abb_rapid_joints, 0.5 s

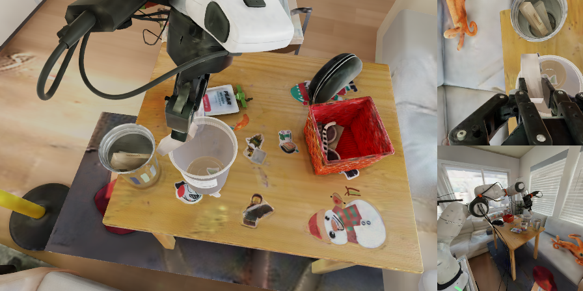R joints 2 38 -11 -45 -7 99 -80, 782 -118 217, 25 -27 -93, -93 21 -31, 25. Camera 989 -67 557, -46 0 -89, 1 100 -1
MoveAbsJ [1.9,38.5,-11.5,-45.4,-6.8,99.3,-80.0], vmax, fine, tool0;
g_MoveTo 24.8;

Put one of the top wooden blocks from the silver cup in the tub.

MoveAbsJ [-1.4,37.3,-10.4,-46.2,4.8,101.4,-60.5], vmax, fine, tool0;
g_MoveTo 0.3;
